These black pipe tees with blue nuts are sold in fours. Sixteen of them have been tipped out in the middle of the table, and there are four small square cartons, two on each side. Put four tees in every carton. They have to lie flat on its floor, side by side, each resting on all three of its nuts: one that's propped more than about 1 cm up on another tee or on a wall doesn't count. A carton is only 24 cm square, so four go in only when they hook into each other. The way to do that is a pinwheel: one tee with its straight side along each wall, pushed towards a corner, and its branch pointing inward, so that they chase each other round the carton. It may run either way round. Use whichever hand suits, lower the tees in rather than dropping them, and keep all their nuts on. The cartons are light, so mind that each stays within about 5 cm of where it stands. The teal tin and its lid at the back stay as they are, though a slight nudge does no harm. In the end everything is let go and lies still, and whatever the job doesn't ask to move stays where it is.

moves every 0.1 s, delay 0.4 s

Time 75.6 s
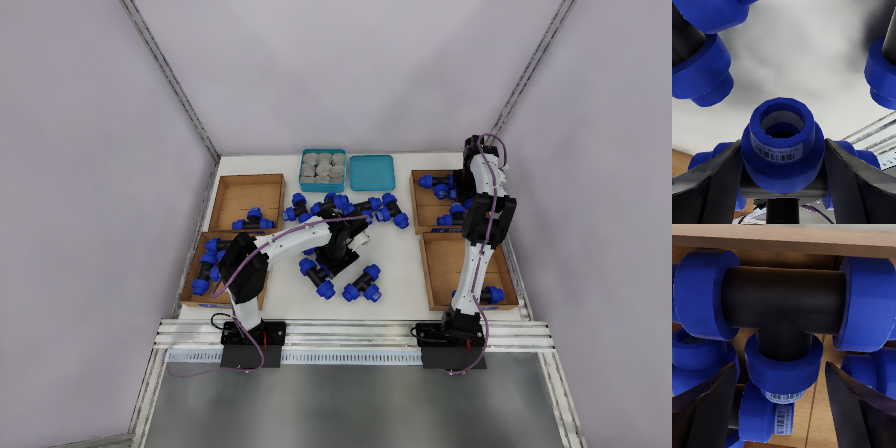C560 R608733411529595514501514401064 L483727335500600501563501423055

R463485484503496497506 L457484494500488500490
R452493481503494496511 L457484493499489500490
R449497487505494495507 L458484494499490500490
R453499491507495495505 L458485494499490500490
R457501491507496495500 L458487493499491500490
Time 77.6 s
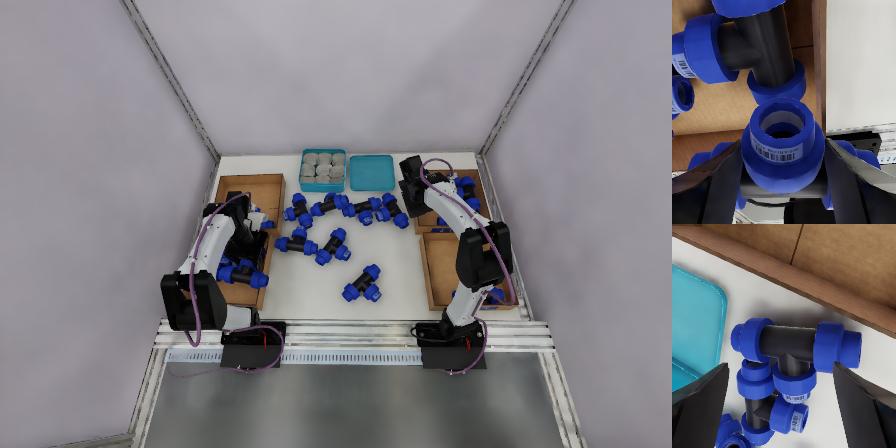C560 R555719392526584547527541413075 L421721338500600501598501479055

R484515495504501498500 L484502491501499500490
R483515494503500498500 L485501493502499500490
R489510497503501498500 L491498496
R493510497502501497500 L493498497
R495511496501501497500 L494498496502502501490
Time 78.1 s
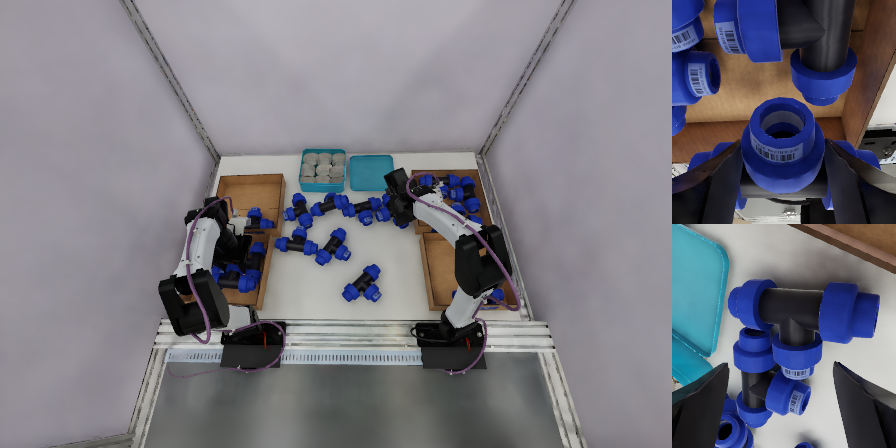C560 R544723389522581555530548417075 L411723334500600498599500489055

R495513494500501497500 L494498495501501501490
R494514492499501497500 L494498494501500500490
R494514492499500496500 L494498495
R495514493499500496500 L494499494501500500490
R496513494499501496500 L496498495
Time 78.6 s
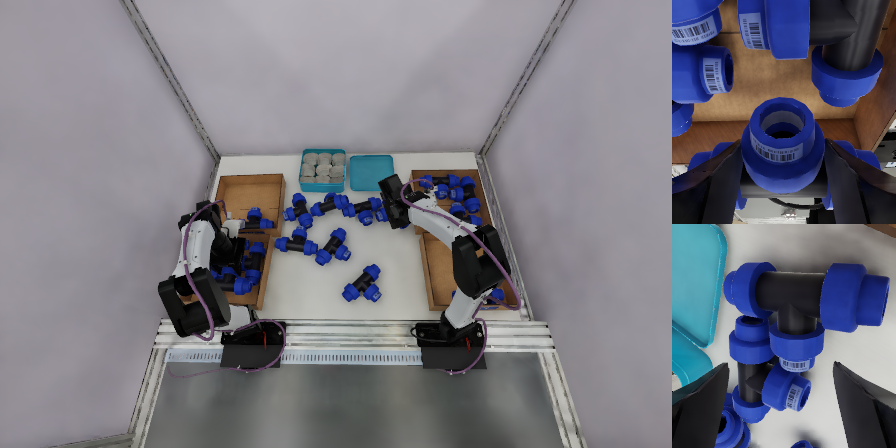C560 R541725388521579557530550419075 L407725333500600499600500491055

R498512495499501496500 L498497496
R499510496499501496500 L499496497
R500511495499501496500 L500496497
R500511495499501496500 L500496498
R500511495499501496500 L500496498
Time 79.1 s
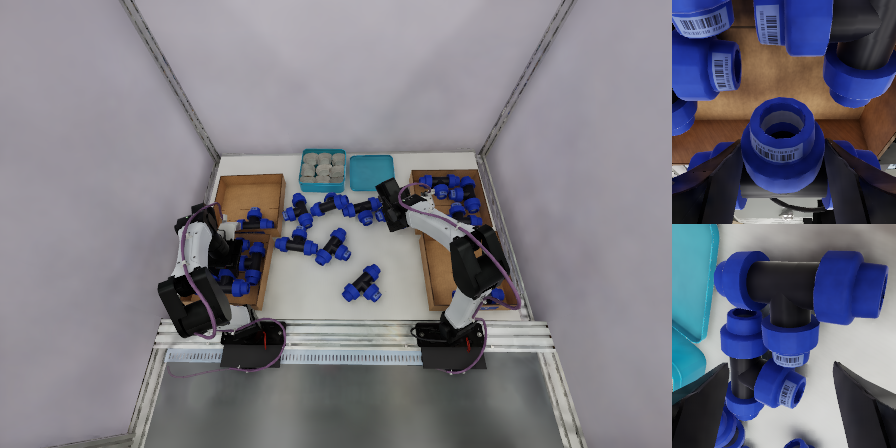C560 R539726387520579557531551419075 L405725332500600499600500493055

R500509496499501496500 L500498499
R500507498499501497500
R501506499
R502507499
R501506499
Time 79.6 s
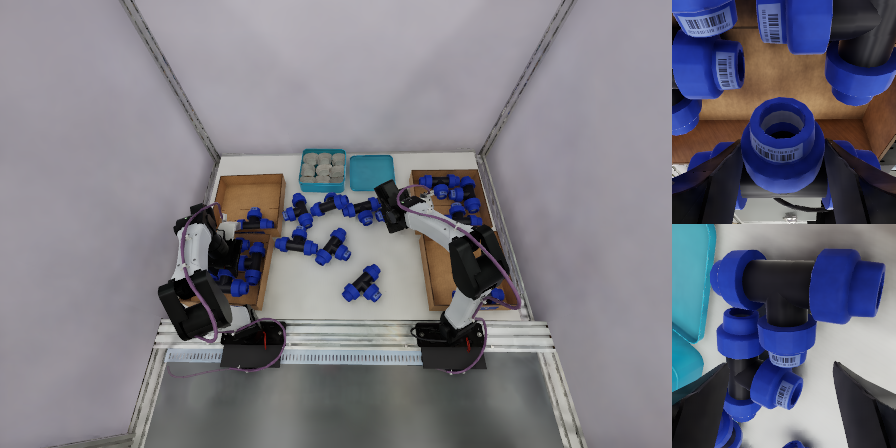C560 R539727386521579558531551420075 L405725332499600501600501492055

R500504499
R500502499
hold
hold
hold
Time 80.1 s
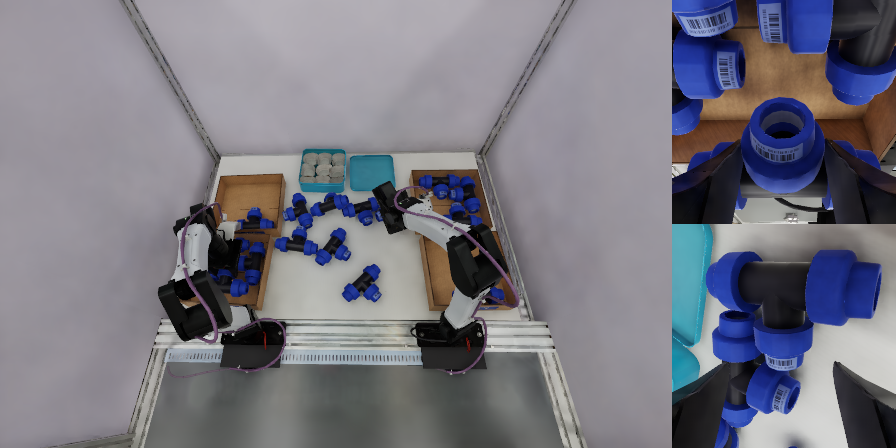C560 R539729386524578557531550419075 L405725332499600501600501491055

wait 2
R502501498496500497495 L501502501
R504501496494501495495 L501504501
R505499499491502491500 L501515502
R505493504491503489500 L500527503
R504491506490503486500 L500534501
R506492504488504484500 L499536501
R506496503489503485500 L497530503503501501490
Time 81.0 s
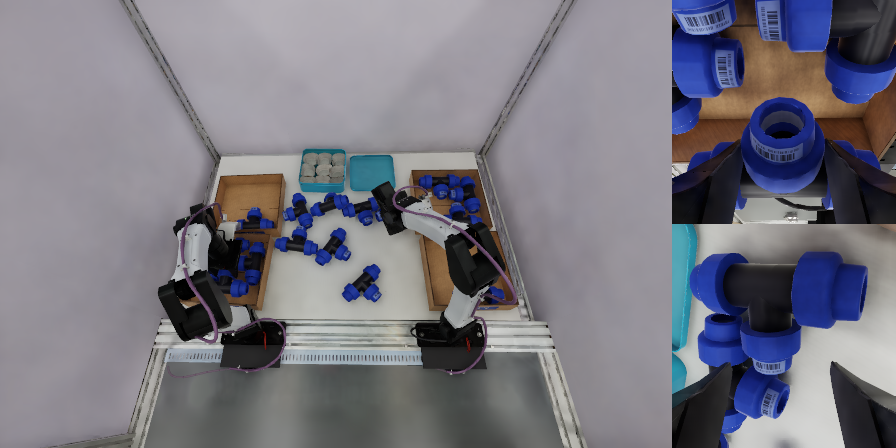C560 R540731385527581552533543416071 L405725332500600500600500491055

R505498502491503487500 L496525505504500501490
R505505502495502492500 L497520503
R502509504498502495500 L498517502501501500490
R501514505 L499512502
R500516507 L499508502
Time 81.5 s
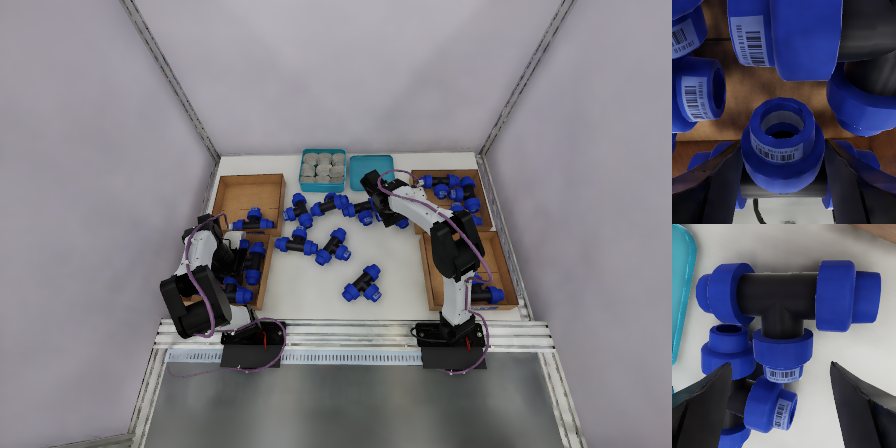C560 R539730390540582542536528411071 L406736329500600498600499492055

R499517508 L499505502500500500514
R499517508 L499504502500500500509
R499517507 L500500500500500500508
R500518506 L500496498499500500500
R501516505 L501488498
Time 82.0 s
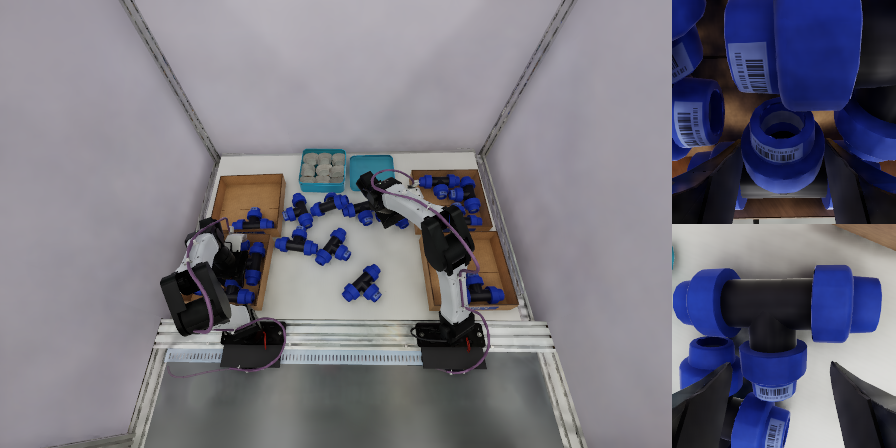C560 R539735390544582538536523410071 L406739329500600499600499491055

R501515504501500499500 L501481498
R501512503 L500473500500500500500
R501508503 L500467501
R501505502 L500465501
R501503502 L500465501
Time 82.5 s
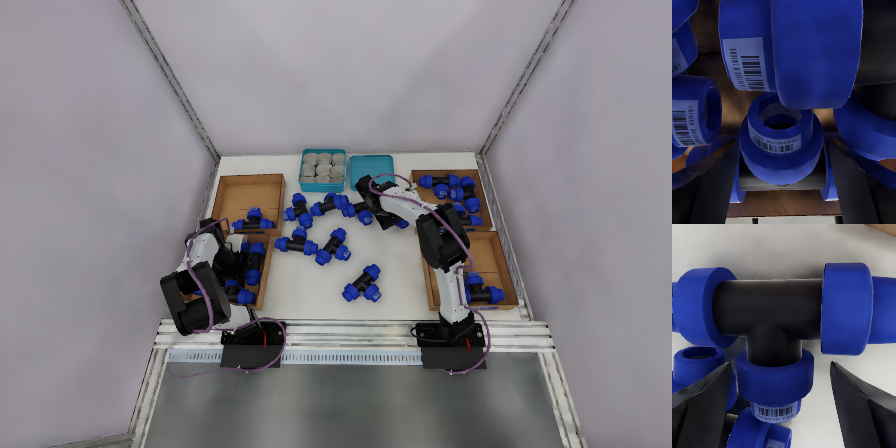C560 R539740391544581539536524410071 L406739328501600497600499491063

R501503502 L502467504501501500506
R501503501 L504468507501501500506
R501502502500500500460 L510475513502501501512
R501502502500500500460 L515482518502501501508
R501501502499500499460 L521490521501501500505
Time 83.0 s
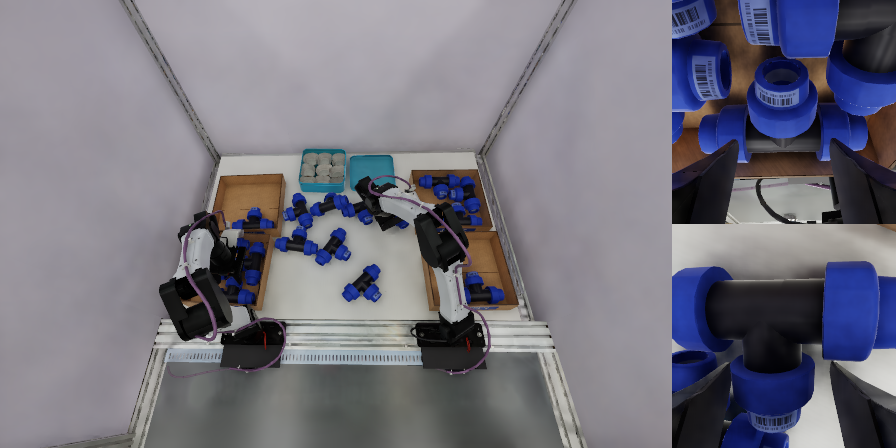C560 R539742392544581539536524410071 L406728329501600497600499491064

R502501501498500499460 L521494522
R503494499498500499460 L522497522
R505486498498500499460 L522497523502497500500
R507476496497500499490 L523496524503498500500
R509465494 L523496525503498500500
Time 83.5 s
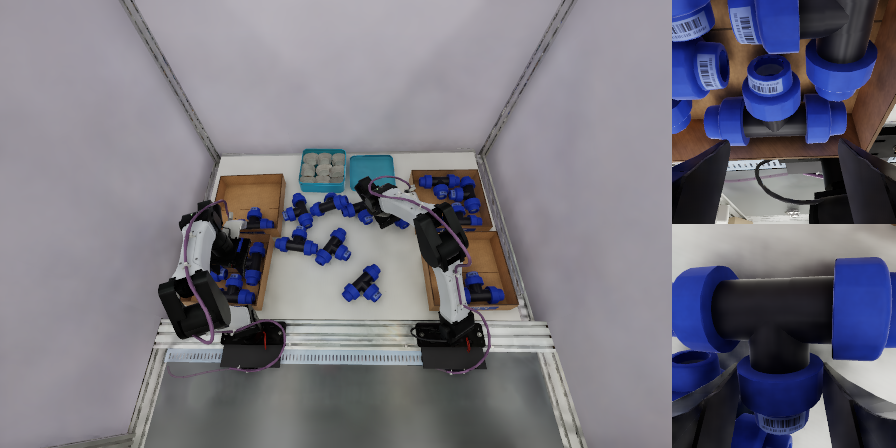C560 R538743392544581540536525410056 L410723334500600498599499487076

R508452494 L523496527504498500500
R507441496 L524497527504498500500
R508432496499498503490 L524497527504497500500
R510427495498496505490 L524497528504498500500
R515430489494493507490 L524498528504498500500
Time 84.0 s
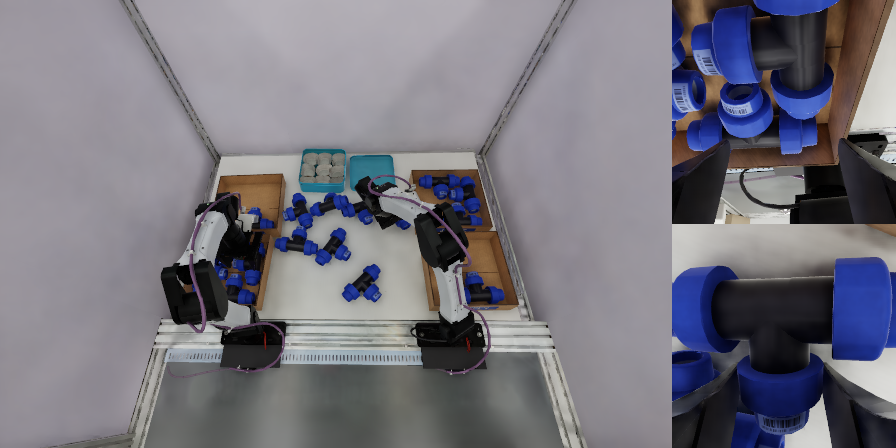C560 R540741390546581536536520409056 L418724339500600496599499486076

R520438482491490509490 L524498528504498500500
R525450474488485510490 L525498528504498500500
R526457470487481512490 L525497528504498500500
R527464468489478513490 L525497528505498499500
R527472465489475513490 L525497528505498499500
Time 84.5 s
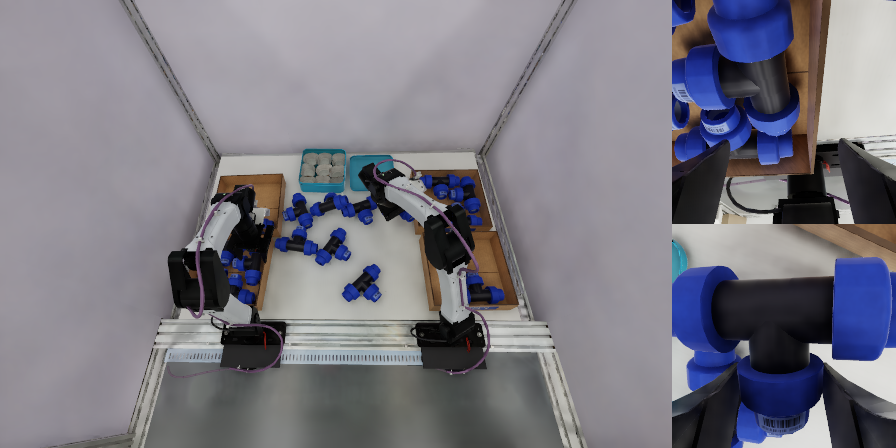C560 R543726390543584534540516410056 L426724346499600495599500485076

R526478464491473513490 L526498527504498499500
R524479467494471514490 L527498528504499499500
R522480470499470514490 L527498527504499499500
R521480474503469515490 L527498526504499499500
R520481476508468514490 L527497525503499499500
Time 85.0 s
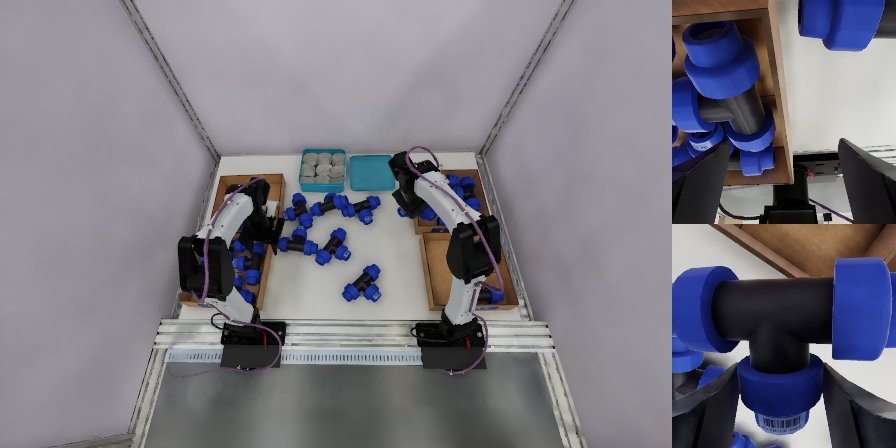C560 R557717379527593526555507417056 L434725353499600495599500484076

R520483478511468513490 L527498525503499499500
R519485480514467512490 L527499525503499499500
R519486482517467511490 L527500523
R519487485520467509490 L527500522
R518489486522468507490 L527501522502499499500
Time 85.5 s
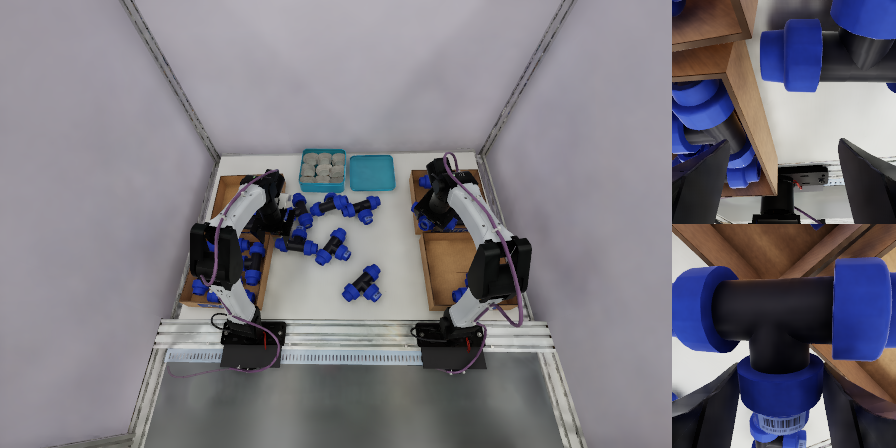C560 R570717366508597525575511435056 L443726361499600497598501483076

R518489488524468505490 L527501521
R517489490526468503490 L526502520501500499500
R508487499523475503490 L520500513
R505490502522477501490 L516499510
R503491506521480501490 L513498507
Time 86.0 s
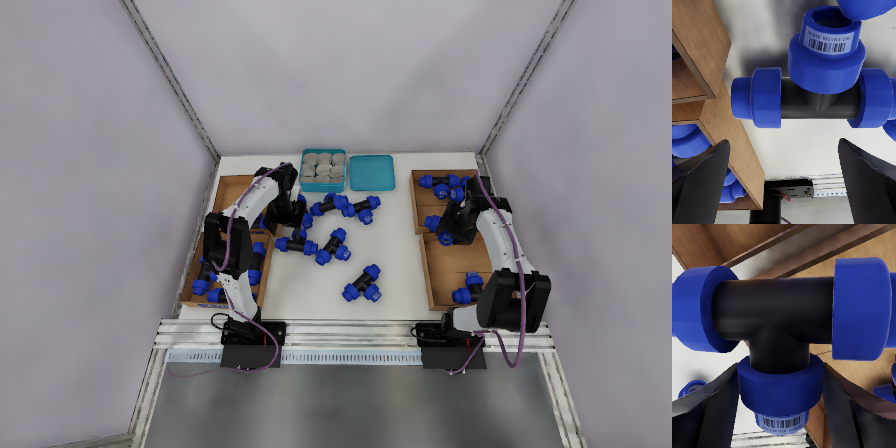C560 R581718355493594533588521457056 L450727368499600499598501482076

R504494504521482501490 L513497509
R505493504519485501490 L513498508
R501491508518487501490 L512498505
R497490511516488501490 L510497503
R496490511514491502490 L509496502
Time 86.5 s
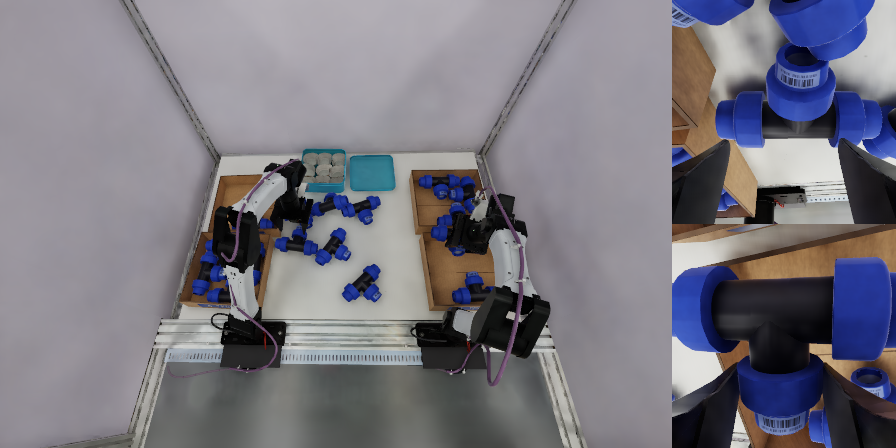C560 R588722348484589544595526482056 L455729373499600499598501481076

R496490510513492502490 L508496503
R497490509513494502490 L507497503
R496491509513494502490 L505498501
R496489510512494503490 L502500500
R495487512512495503490
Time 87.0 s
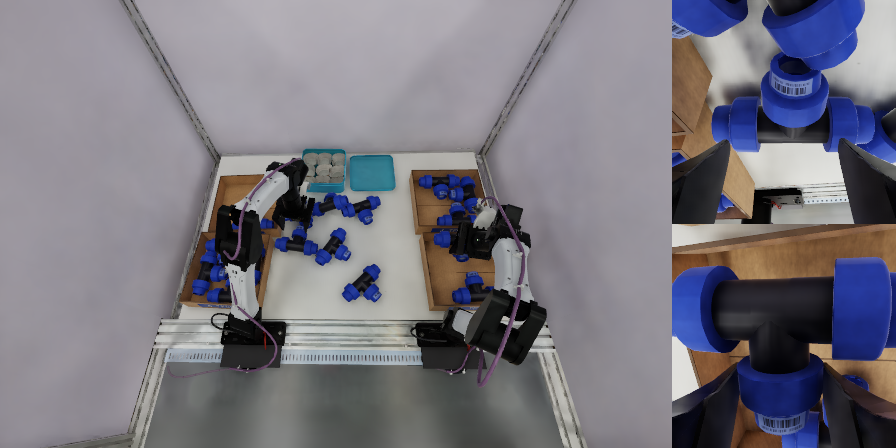C560 R590725346483587547596525490056 L456729374499600499598501482076

R494484514512495503490
R493484513511496503490
R493484513511496504490
R493485512511496504490
R493486511510496504490
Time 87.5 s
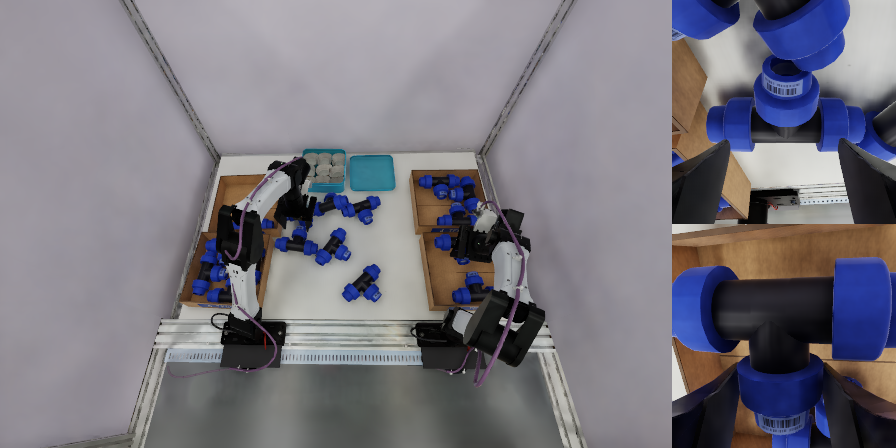C560 R592727345483586548597524492056 L458728374500600499598500482076

R494489509508497503490
R495493506505497503490
R496496504502498502490
R498498501
hold
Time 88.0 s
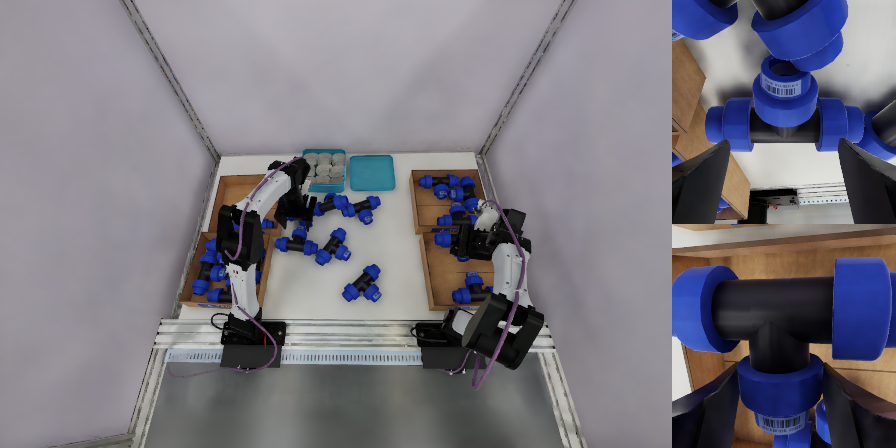C560 R591725347481583553597525496056 L458728374500600499598500482076

hold
hold
hold
R505504500500501500490 L502508501501501500500
R508508500501502499490 L503516502502502500500
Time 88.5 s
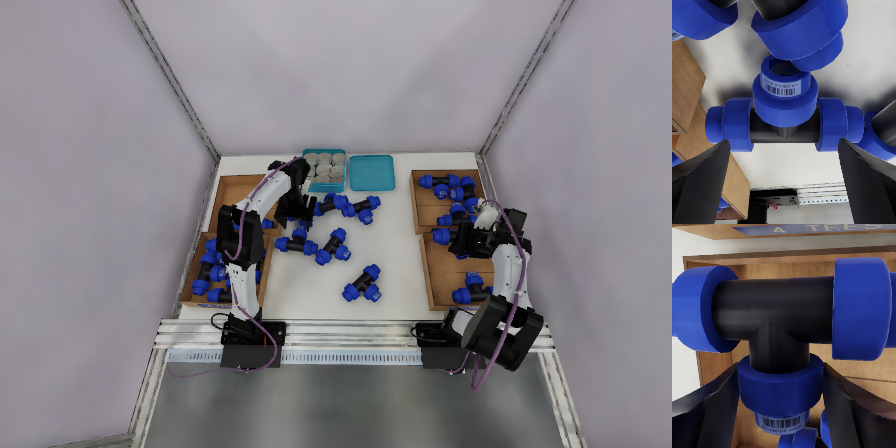C560 R590724348478580555596527499056 L458728374500600499598500482076

R508519501 L503528501
R506530503501501499490 L501539499
R501539503 L500540498
R500540504 L499537500
R501532506 L499529500501501501500
R501526506501501499490 L499523499500501501500
R501521504 L499516499
R499519501500501500490 L498512498
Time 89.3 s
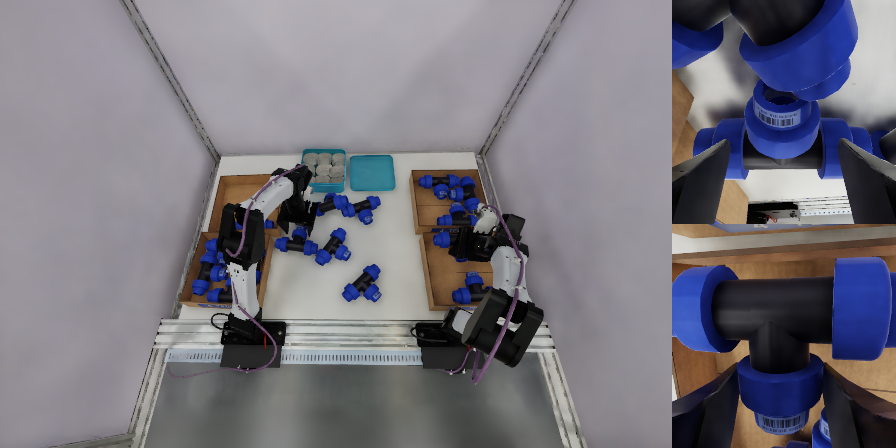C560 R591733348479581555596527497056 L458738373500600498598500482076

R498514499 L498509497500501501460
R498511498 L497508496500501501460
R498508498 L497508495499501501460
R498508498 L497508495499501501460
R497508496 L497508495499501501460
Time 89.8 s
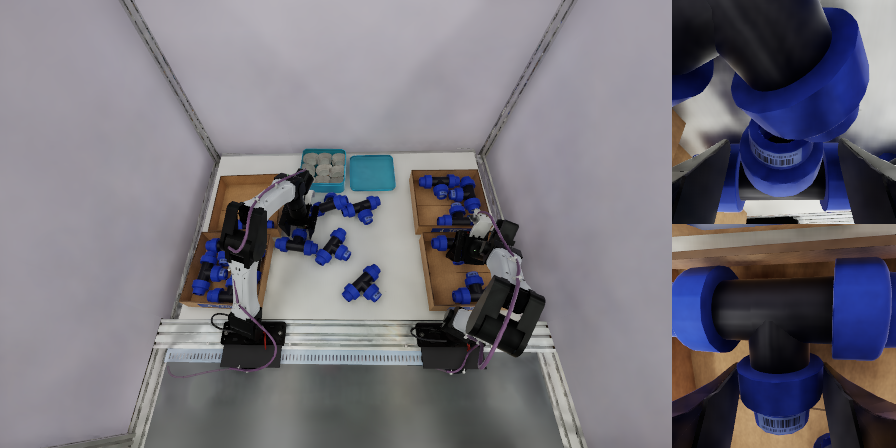C560 R592739349479580556596527497056 L459742374500600499598500482070

R497508496 L497508495499501501460
R497506497498501501514 L497508495
R498504498498501501508 L497508495
R499502499499501500507 L498508495
R499502498 L497508495
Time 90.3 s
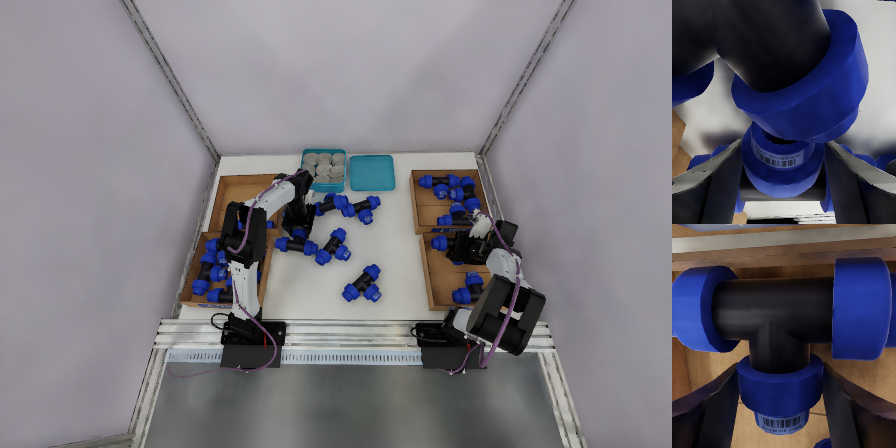C560 R592740349480580557596526498056 L459742374500600500598500481055

R498503497 L497508495
R499503496 L497508495
R499503496 L497508495
R500498494497500501500 L496500492
R500493492496500501500 L495492490497501502490
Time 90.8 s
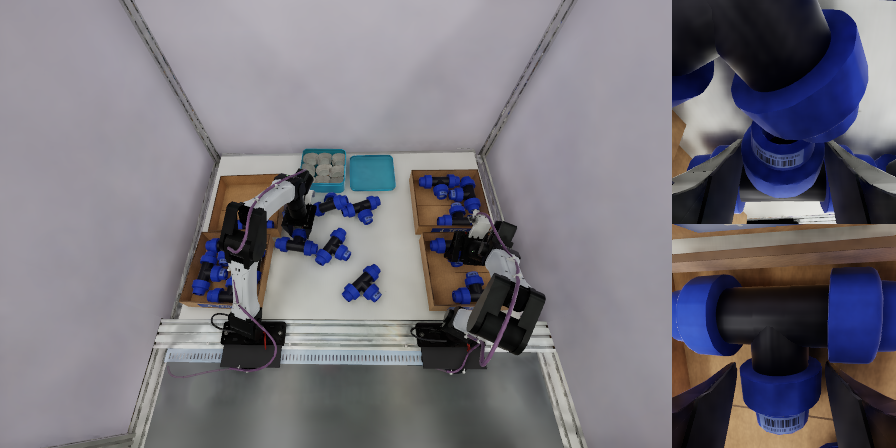C560 R592740350480579557596527497064 L459742374500600500598500481055

R503482492496500502500 L493482487497501502490
R506469494497500501500 L492471485496500502490
R509455499 L492459484497500502490
R509448500 L492447486
R504447497 L495436493
R498449494499497500500 L497432497503500499490
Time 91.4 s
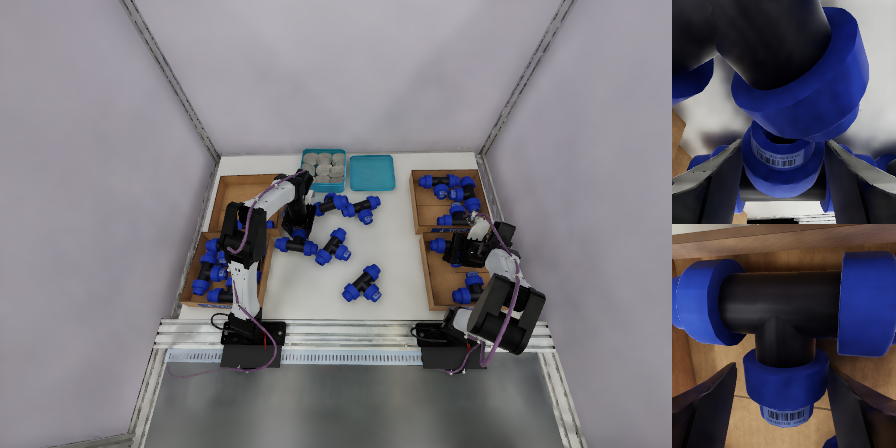C560 R590740347477582553595529496064 L458742373500600499598500481055

R485463488495493500506 L492436500503504499490
R473475483493490499506 L486443500501508500490
R463488478491487498511 L475457503500515500490
R461493476490486497507 L466467508501519500490
R464494478491488495505 L458479510500523500490
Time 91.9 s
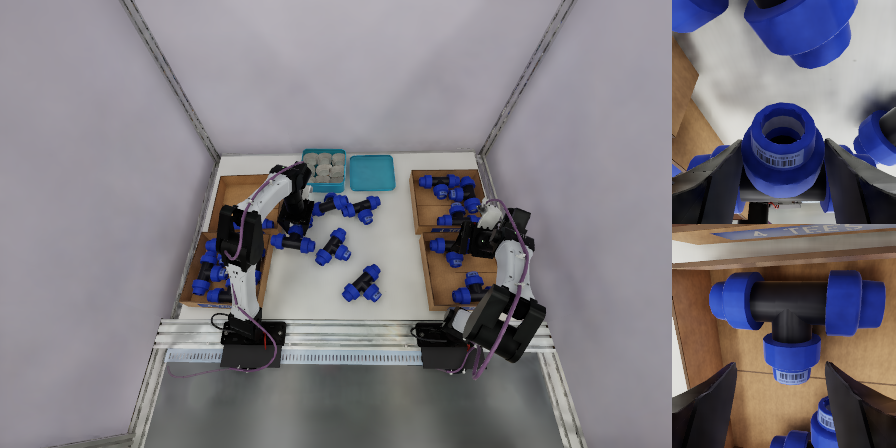C560 R593724349479581554596528496064 L458729372499600497598501481055

R466496478491489494500 L456485512499526500490
R466497479492490494500 L458487514500528500490
R467498479492490493500 L460489515500529500490
R467499479492491493500 L460491515499529501490
R468501479492492492500 L460491515499529501490
